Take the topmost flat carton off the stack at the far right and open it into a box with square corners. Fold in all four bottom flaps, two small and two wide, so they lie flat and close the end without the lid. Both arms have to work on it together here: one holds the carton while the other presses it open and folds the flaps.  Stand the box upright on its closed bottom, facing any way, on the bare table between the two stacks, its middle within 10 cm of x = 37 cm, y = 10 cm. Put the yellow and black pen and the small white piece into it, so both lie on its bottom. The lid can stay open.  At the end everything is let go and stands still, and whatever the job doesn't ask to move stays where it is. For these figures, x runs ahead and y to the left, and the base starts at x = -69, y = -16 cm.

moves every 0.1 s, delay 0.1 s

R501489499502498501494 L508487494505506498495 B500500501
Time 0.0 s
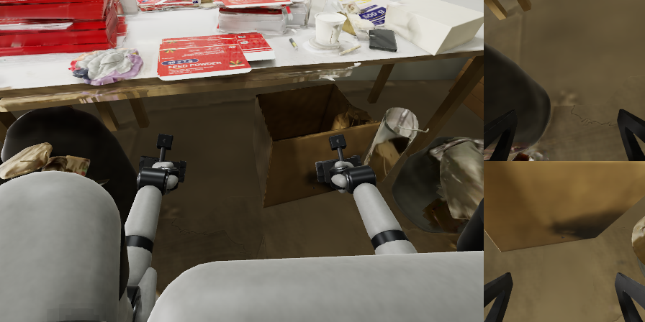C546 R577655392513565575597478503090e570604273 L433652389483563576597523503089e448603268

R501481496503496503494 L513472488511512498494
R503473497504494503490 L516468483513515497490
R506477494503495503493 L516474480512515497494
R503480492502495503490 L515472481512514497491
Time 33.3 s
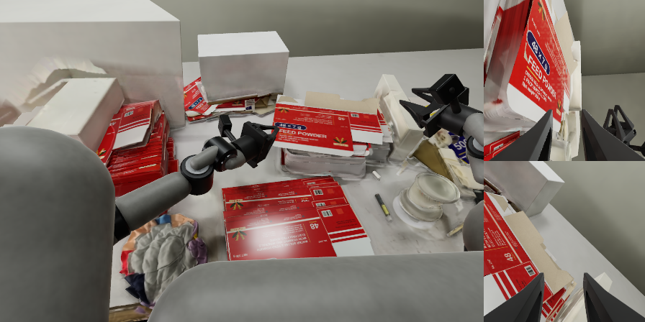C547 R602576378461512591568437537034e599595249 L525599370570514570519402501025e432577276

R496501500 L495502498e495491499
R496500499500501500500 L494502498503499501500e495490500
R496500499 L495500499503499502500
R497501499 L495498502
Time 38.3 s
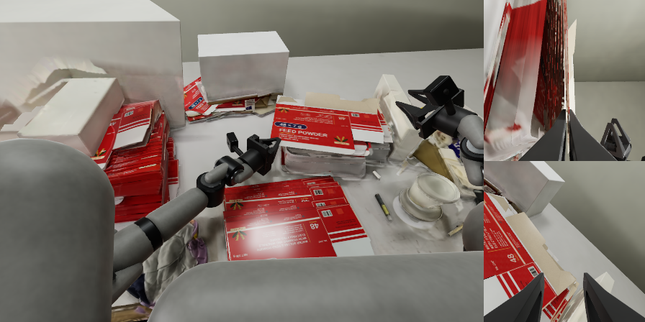C547 R601577378463512592569437536034e598596248 L530611377569499572499400500002e444588276

R500497500 L500497500
R500497500 L500496500
R500497500 L500497500
R500497500 L500497501
R500497500 L500497500
R500497500 L500497500
R500497500 L500497500
R500497500 L500497500
R500497500 L499497500
R500497500 L500497500
R500497500 L500497500
R500497500 L500497500
R500497500 L499497500
R500497500 L500497500
R500497500 L500497500
R500497500 L500497500
R500497500 L500497500
R500497500 L500497500
R500497500 L500497501
R500497500 L500497500
R500497500 L500497500
R500497500 L500497500
R500497500 L500497501
R500497500 L501481504497499501499
R500497500 L502464508495498501499
R500497500 L503452511495498500499
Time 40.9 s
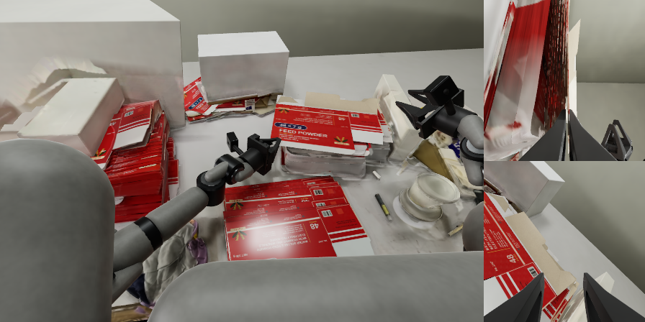C547 R601577378463512592569437536034e598596248 L530607378569504573500400505002e444587277

R500497500 L501452512496498501499
R500497500 L502455511495498501499e504492510
R500497500 L503454510495498501499e506491512
R500497500 L505453510495498500499
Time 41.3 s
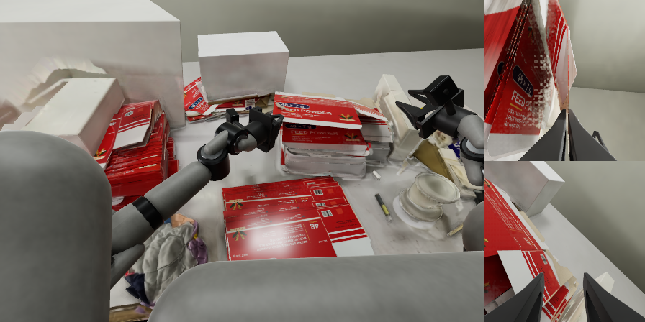C547 R601577378463512592569437536034e598596248 L530591383566511575502401513002e444584281

R500497500 L506452509495498500499
R500497500 L503465507
R500497500 L503478503
R500497500 L501493501
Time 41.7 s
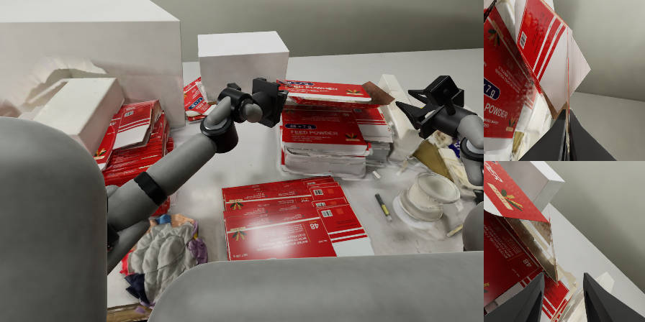C547 R601577378463512592569437536034e598596248 L531577385564513575501401516002e445580286

R500497500 L500496501e497491503
R500497500 L501497500e498492503
R500497500 L500496500
R500497500 L500497500
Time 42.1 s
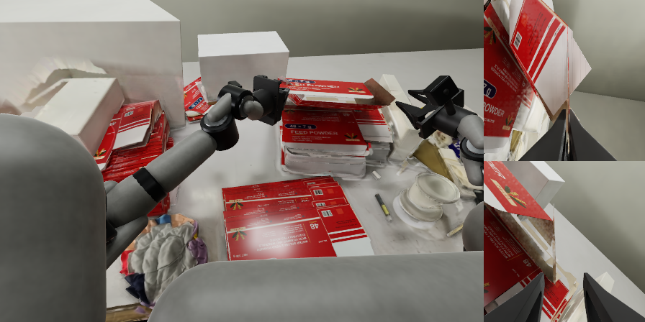C547 R601577378463512592569437536034e598596248 L532577385565514575501401517002e445579287

R500497500 L500497500
R500497500 L501497500
R500497500 L501496500
R500497500 L500497500
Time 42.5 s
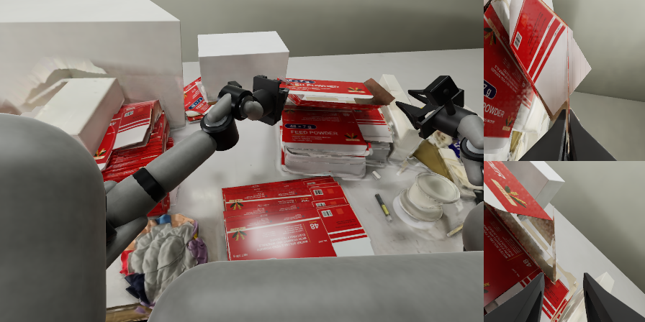C547 R601577378463512592569437536034e599595250 L532577385564513575501401517002e445579287

R500497500 L500497500
R500497500 L500497500
R500497500 L500497500
R500497500 L500497500
R500497500 L500497500
R500497500 L500497500
R500497500 L500497500
R500497500 L500497500
R500497500 L500497500
R500497500 L500497500
R500497500 L500497500
R500497500 L500497500
R500497500 L500497500
R500497500 L500497500
R500497500 L500497500
R500497500 L500497500
R492496508492499500500 L500497500
R484495515484498499500 L500497500
R480492520488497498500 L500497500
R485489519496497498500 L500497500
R491499516496499499500 L500497500
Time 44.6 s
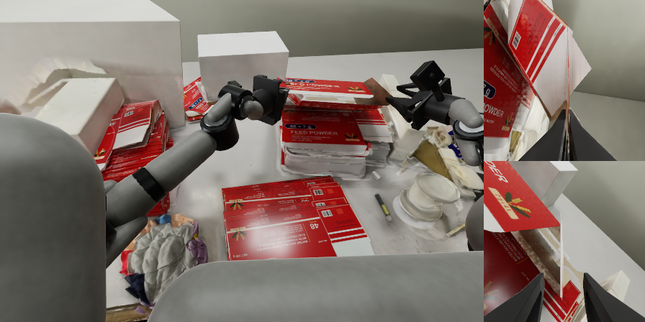C547 R595577383461525589568443546034e602592254 L532577385564513575501401517002e444578287

R498504512497501499500 L500497500
R498502510 L500497500
R500498510 L500497500
R500498509 L500497500
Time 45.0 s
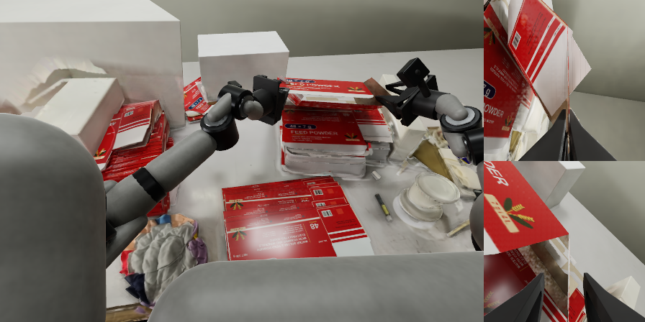C547 R592580388461529587567444549034e603590258 L532577385564513575501401517002e444578287

R500498508 L500497500
R499498508 L500498500
R499498508 L500497500
R500496505 L500497500
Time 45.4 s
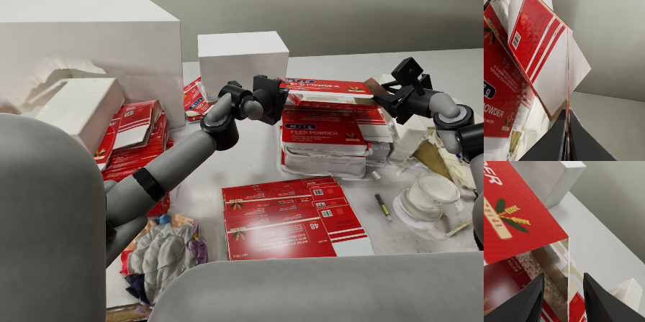C547 R591581390461530587567444549034e603590260 L532577385564513575501401517002e444578287

R501495503501500500466 L500497500
R502496502500500500466 L500497500
R502497501500500500481 L500497500
R500497501 L500498500
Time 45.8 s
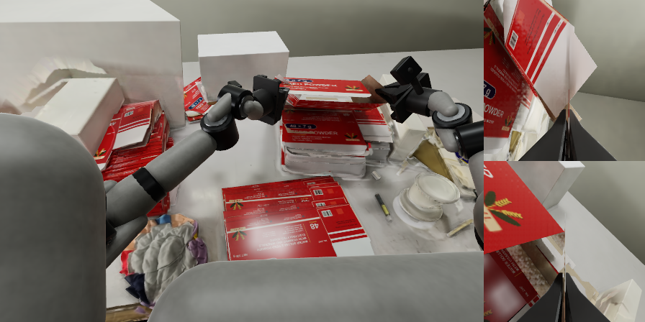C547 R591580391461529587567444549002e603589261 L532577385564513575501401517002e444578287

R500497501 L500498500
R500497501 L500498500
R500497500 L500498500
R500497500 L500498500
